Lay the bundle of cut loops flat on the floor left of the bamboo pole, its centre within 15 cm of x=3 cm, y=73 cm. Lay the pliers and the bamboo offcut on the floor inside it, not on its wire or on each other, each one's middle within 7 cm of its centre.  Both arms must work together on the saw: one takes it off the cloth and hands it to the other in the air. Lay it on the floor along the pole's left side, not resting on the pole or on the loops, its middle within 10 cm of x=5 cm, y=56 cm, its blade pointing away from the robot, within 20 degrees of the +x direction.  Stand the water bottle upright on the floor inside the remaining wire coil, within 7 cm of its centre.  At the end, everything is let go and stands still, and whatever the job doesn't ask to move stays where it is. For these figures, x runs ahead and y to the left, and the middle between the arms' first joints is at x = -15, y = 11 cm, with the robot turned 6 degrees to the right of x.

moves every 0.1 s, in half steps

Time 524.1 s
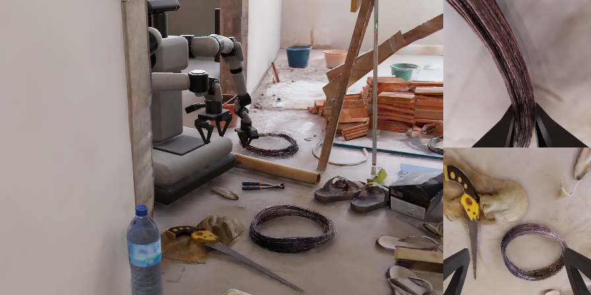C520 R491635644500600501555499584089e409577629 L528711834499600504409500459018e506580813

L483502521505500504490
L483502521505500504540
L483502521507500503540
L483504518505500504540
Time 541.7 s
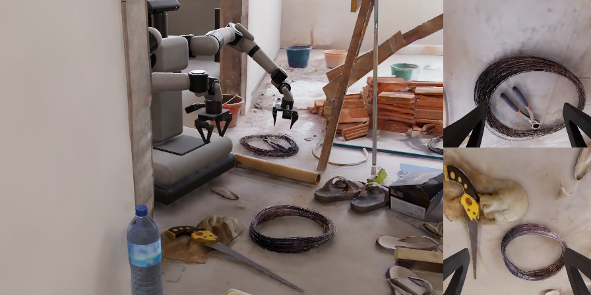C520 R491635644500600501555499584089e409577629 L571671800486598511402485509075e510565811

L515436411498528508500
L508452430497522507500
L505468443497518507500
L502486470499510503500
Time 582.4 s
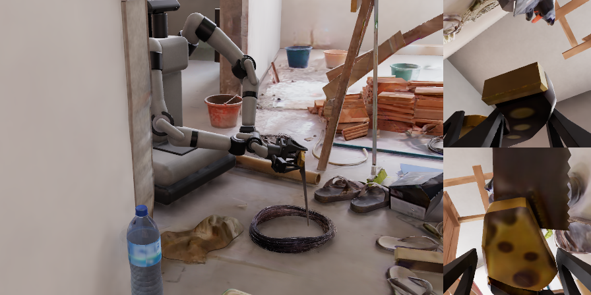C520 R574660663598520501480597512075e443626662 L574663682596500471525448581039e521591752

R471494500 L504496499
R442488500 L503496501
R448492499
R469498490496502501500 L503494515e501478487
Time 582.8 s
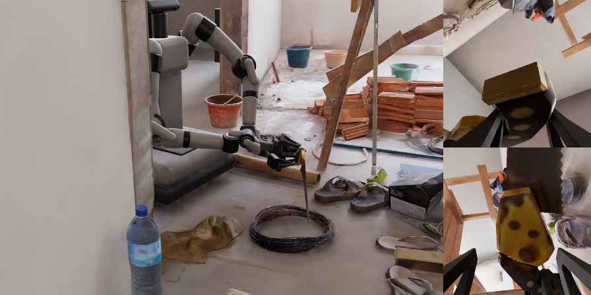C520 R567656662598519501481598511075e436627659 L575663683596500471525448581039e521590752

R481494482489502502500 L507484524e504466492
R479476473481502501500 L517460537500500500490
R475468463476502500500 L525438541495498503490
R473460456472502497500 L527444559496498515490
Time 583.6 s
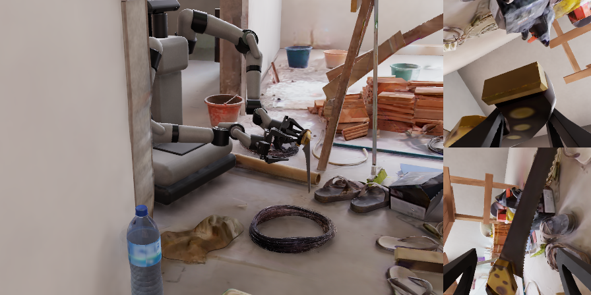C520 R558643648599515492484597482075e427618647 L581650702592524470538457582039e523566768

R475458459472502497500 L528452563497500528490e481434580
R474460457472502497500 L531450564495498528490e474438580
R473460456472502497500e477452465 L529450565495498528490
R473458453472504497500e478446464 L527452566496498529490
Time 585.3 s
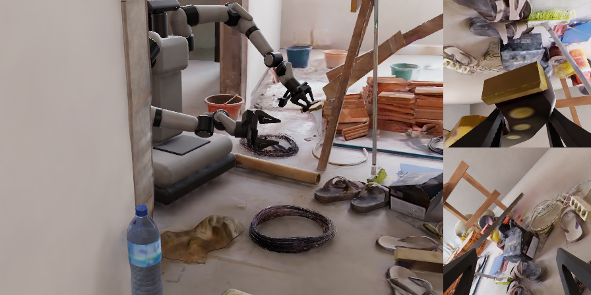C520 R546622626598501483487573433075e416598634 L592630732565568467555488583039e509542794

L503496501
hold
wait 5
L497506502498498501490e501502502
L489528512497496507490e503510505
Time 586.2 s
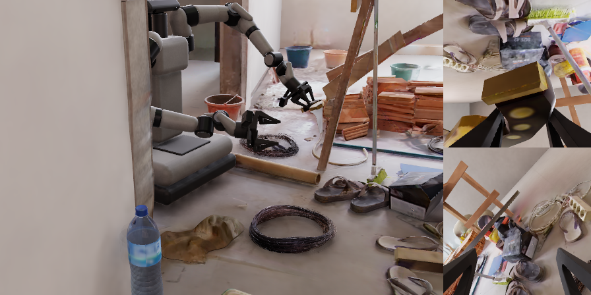C520 R546622626598501482487573433075e416598634 L592629732566568467554488583039e509542794

L473564528492492517490e507522510
L454600546489488527490e508534516
L434628563486482533490e509542520
L420640575484478537490e505548526
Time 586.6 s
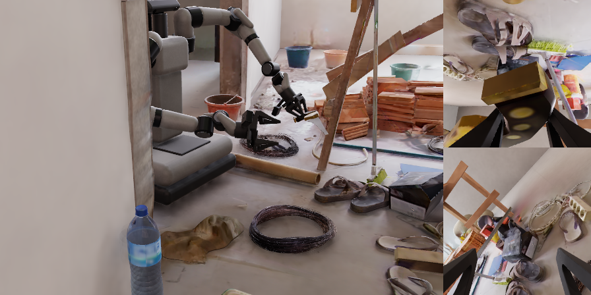C520 R546622626598501482487573433075e416598634 L585647742558575467546504589039e510548797

L402648587483474540490e503552529
L388648602485468542490e498552533
L373648616486464541490e493552533
L360638625490462538490e489550534
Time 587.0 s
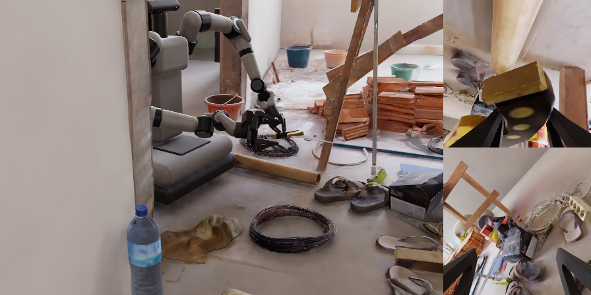C520 R546622626598501482487573433075e416598634 L565674762545584469521523595039e509558803

L348624633493460536490e486544533
L341608640496458534490e481538532
L340588646501460531490e480534531
L341568643505462526490e479526526
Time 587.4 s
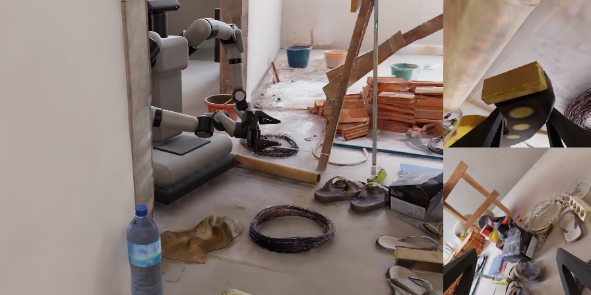C520 R546622626598501482487573433075e416598634 L537693790535591479489526596039e506565809

L341550640510464522490e481520522
L348532629512468521490e482516519
L362516614512474518490e485512517
L379504600513478515490e487508513
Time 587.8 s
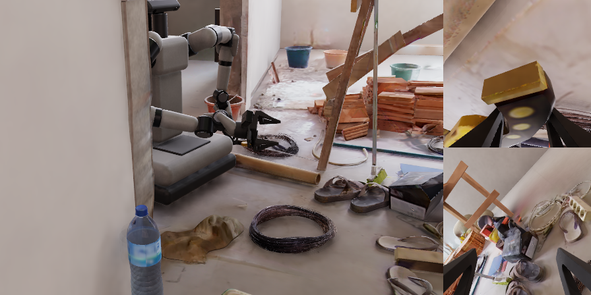C520 R546622626598501482487573433075e416598634 L511698816528596493467516593039e503568813

L400498581512482511490e489506509
L424496556508488509490e493506507
L451498531504492507490e496504505
L472500509e498502501
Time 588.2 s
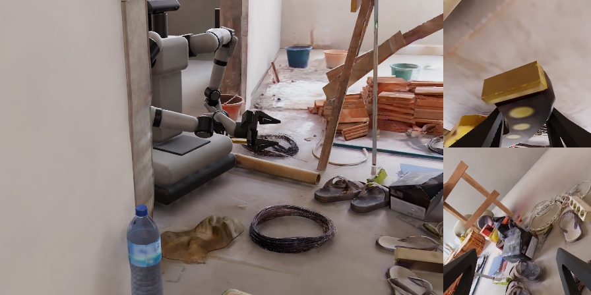C520 R546622626598501482487573433075e416598634 L501698826524597501460509591039e502569814

L484500498
L488500493
L488502493
L487502494
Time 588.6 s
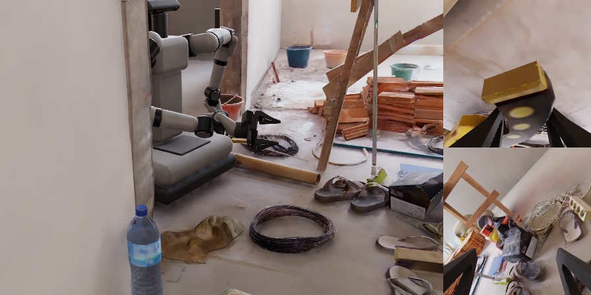C520 R546622626598501482487573433075e416598634 L501697826525597501460509591039e502569814

L485502496
L488502496
L491502494
L493502497
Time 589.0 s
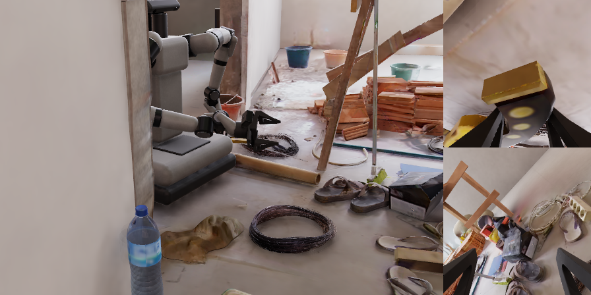C520 R546622626598501482487573433075e416598634 L500697826524597501459509591039e502569814

L496500498
hold
hold
L497518499
L498534501
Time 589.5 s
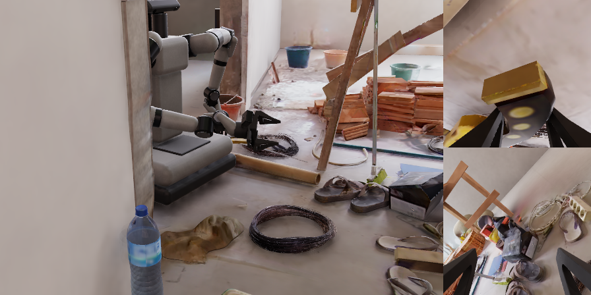C520 R546622626598501482487573433075e416598634 L499699826523597501459509591039e502570814

L500546500
L506542501
L504534502
L502528503
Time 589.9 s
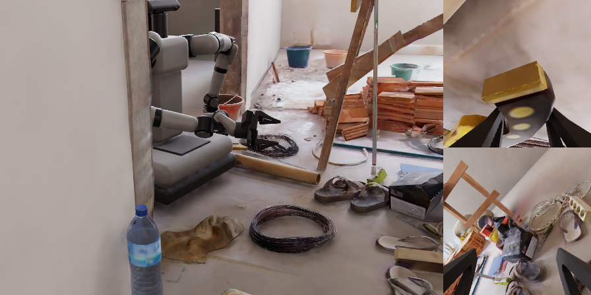C520 R546622626598501482487573433075e416598634 L498707825523597500459509591039e502578814

L505518504
L508514504
L506512506
L504512507
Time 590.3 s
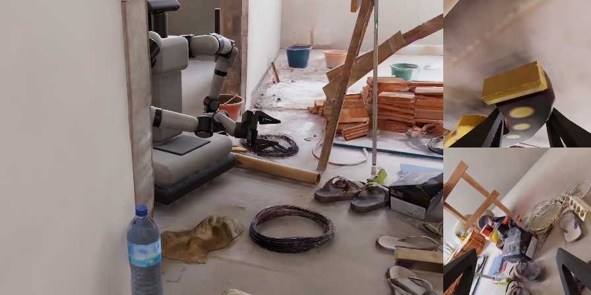C520 R546622626598501482487573433075e416598634 L498710825523597500459509591039e502581813

L505512504
L508512504
L508510504
L505510504e494508509
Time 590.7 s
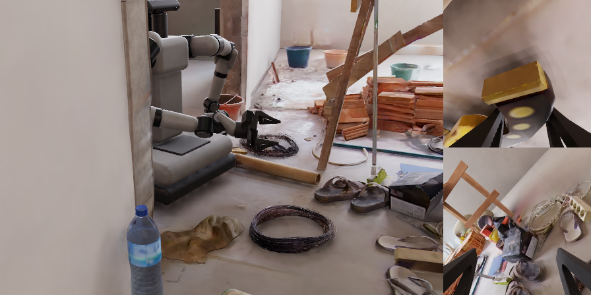C520 R546622626598501482487573433075e416598634 L499712825524597500459510591039e502583813

L505508504e492504510
L496500508
L487496521
L497498514
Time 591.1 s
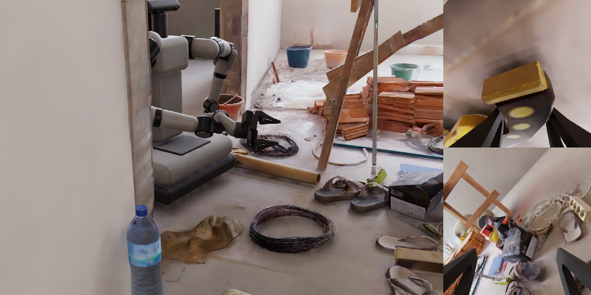C520 R546622626598501482487573433075e416598634 L499713825524597500459510590039e501584814

L502500506
L503498505
L502498506
L503498505
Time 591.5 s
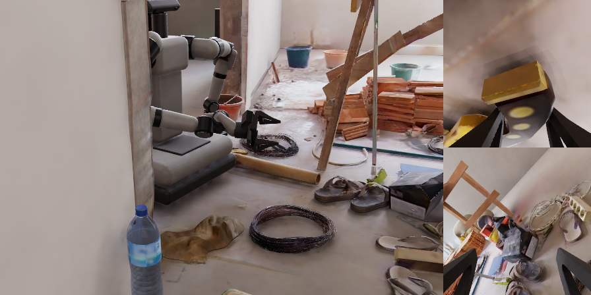C520 R546622626598501482487573433075e416598634 L499713826524597500459510591039e501584814

hold
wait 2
L501500502499502498521
L502500499499502498521
L499500498500500500520
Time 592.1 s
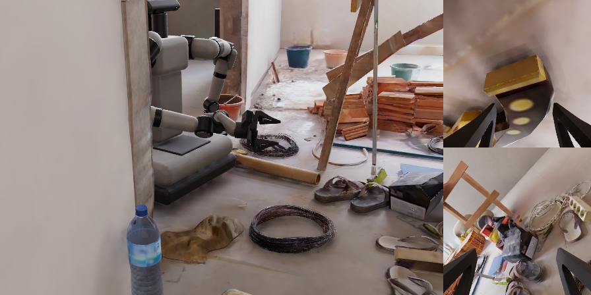C520 R546622626598501482487573433075e416598634 L499713826524597500459509591057e501584814

L499500498500500500505
hold
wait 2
L500482500
L500462500502500499500
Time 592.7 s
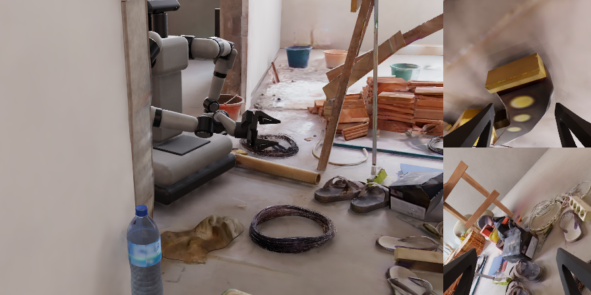C520 R546622626598501482487573433075e416598634 L498711825524597500459510591059e502582814

L505438504505500497500
L511428505507500496500
L519420511508500497500
L524416515508500497500
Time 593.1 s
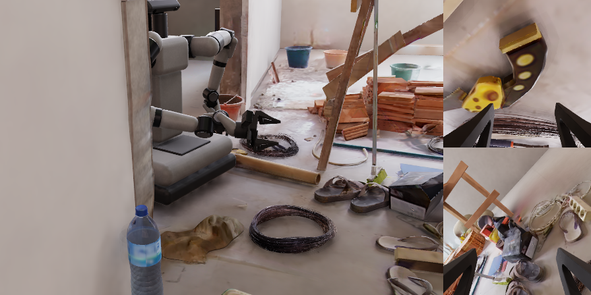C520 R546622626598501482487573433075e416598634 L500697826526597504460507591059e502569815

L526428517507500496500
L515444512
L504472507
L499492498
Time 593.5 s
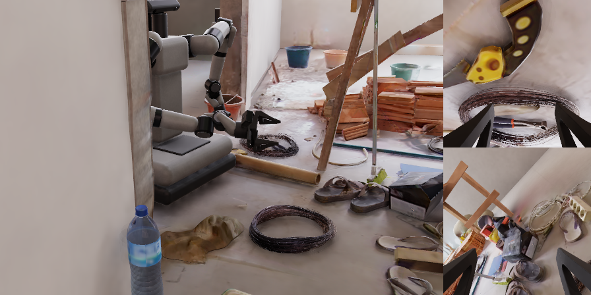C520 R546622626598501482487573433075e416598634 L504687829528596506460506592059e500559814

L496502498
L495502496
L496502498
L496502498
L496502498
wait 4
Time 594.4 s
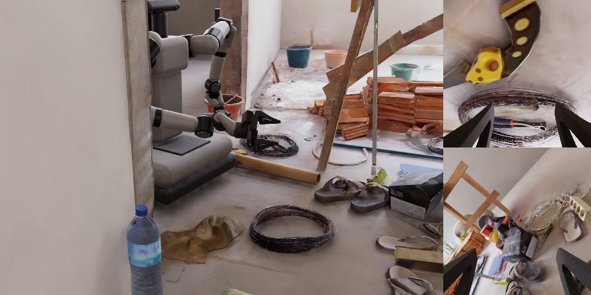C520 R546622626598501482487573433075e417597634 L503687829528596506460506591059e500558814

R500500500455500508480
R500500500410500517480
R499496496392500519490
R504486495393500516500
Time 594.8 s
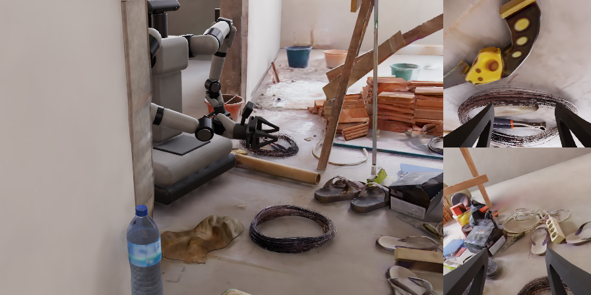C520 R545623626598502482483530406054e419593633 L503687829527596506460506591059e500558814

R505488497391500518500
R504496502392500519500
R498502501397500519500
R494522509399500522500
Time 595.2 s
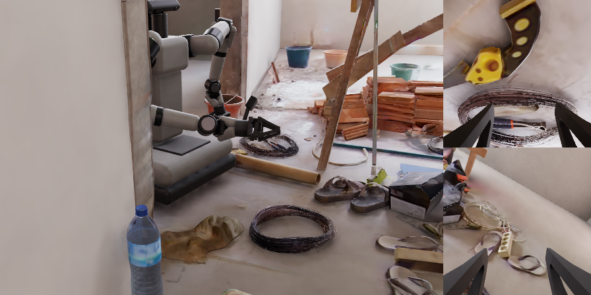C520 R546620625598501483485452414055e418597633 L503687829527596506460506591059e500558814

R497512502395502520500e497508502
R499496503394500518500e502496499
R501496502394500518500
R501500504394500518500
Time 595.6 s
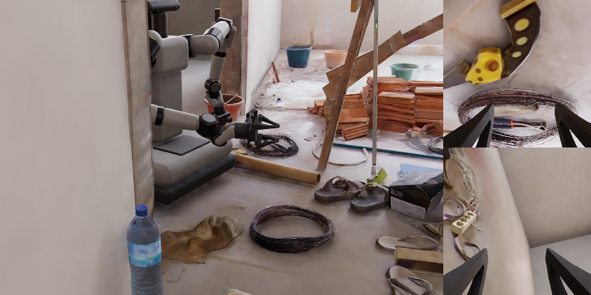C520 R545623627598502483498402480055e418596633 L503687829527596506460506591059e500558814

R501490494391500518500
R501490487391502518500e507476496
R502488492391500518500e505478497
R498494489391502518500
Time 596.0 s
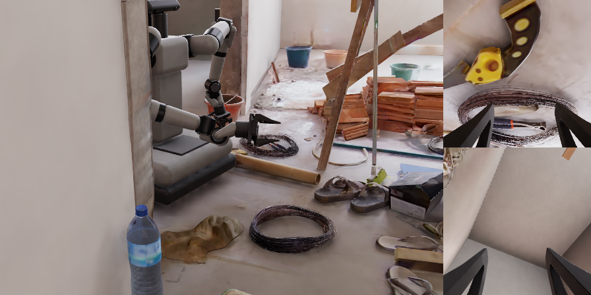C520 R546623627599501483511417554055e420590632 L503687829527596506460506591059e500558814

R497500492392502519500
R501486490392500515500
R504478492435500507500
R506480498480500499500
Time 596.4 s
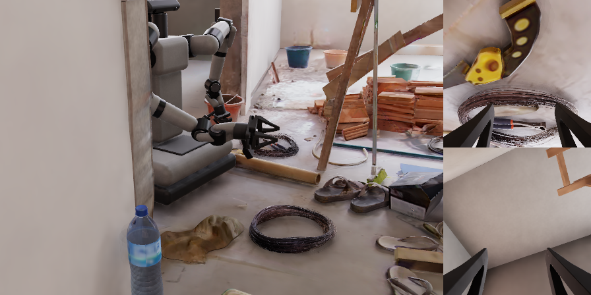C520 R545623625598502482518461590055e422583632 L503687829527596506460506591059e500558814

R504490502
R502496503
R502496503
R502496503
R502496503
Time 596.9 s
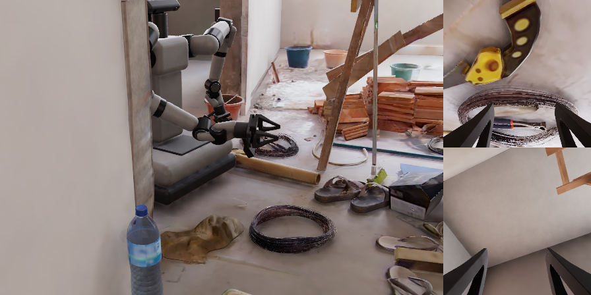C520 R545622625598501482517461590055e423583632 L503687829527596506460506591059e500558814

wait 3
R501502490501504502500e500500500
R499510462499514506500e503500501
R497524420498528511500e507500500
R490534374497542517500e510500501
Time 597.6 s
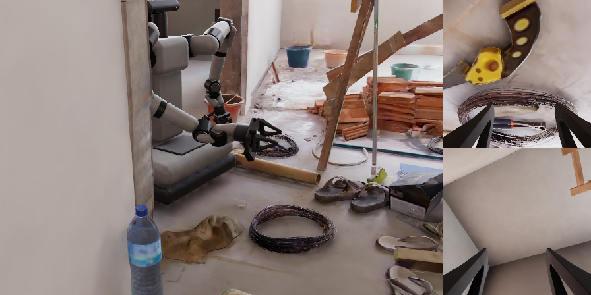C520 R545625615595506469530463588055e424583632 L503687829527596506460506591059e500558814

R477536340498554518500e513500501
R459536320497562521500e516498502
R434538306497570524500e517498500
R407534300498578526500e518498502
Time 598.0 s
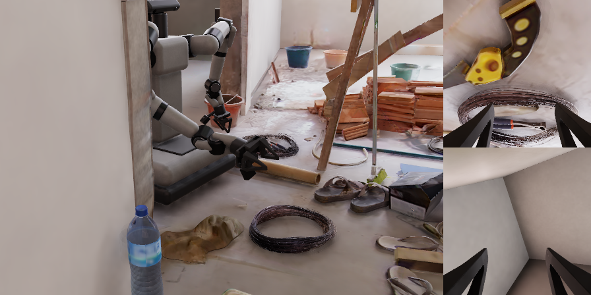C520 R534633579570517430571472564055e427583632 L503687829527596506460506591059e500558814

R381526305500584524500e520496501
R358520321503586522500e521496503
R338514344505586521500e521496503
R325508372505586521500e518496502
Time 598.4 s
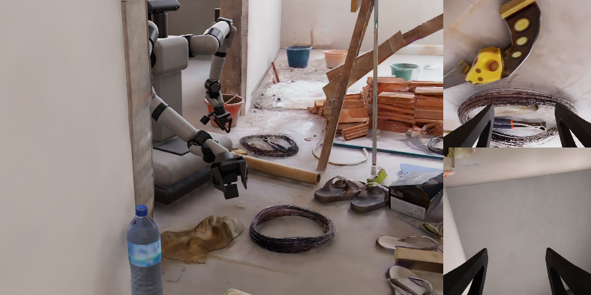C520 R503637544514524404598486510055e431583633 L503687829527596506460506591059e500558814

R321504401505582518500e519498504
R329502432507576514500e519496504
R341500457508570512500e517496503
R363494479507562510500e516498502
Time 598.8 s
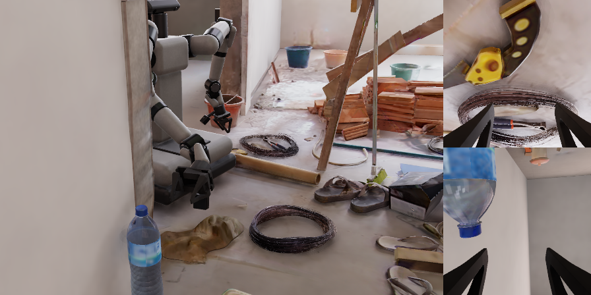C520 R468637531461526412591496458055e434582633 L503687829527596506460506591059e500558814

R390496494506550508500e514498503
R422498502506538506500e511498502
R455500504505522504500e506498501
R483500504503508501500e503498501
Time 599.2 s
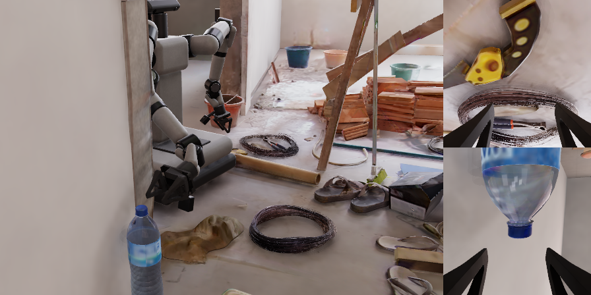C520 R454636531441527423579499439055e435582634 L503687829527596506460506591059e500558814

R495502503
hold
R499496498
R499498498
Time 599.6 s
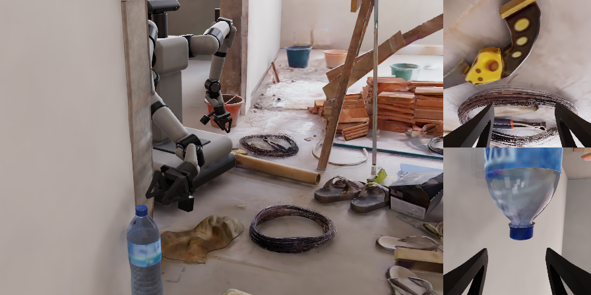C520 R454637532441527424579500439055e436582634 L503687829527596506460506591059e500558814

hold
hold
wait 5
R501502497e503504501
R499502488497498502500e503516501
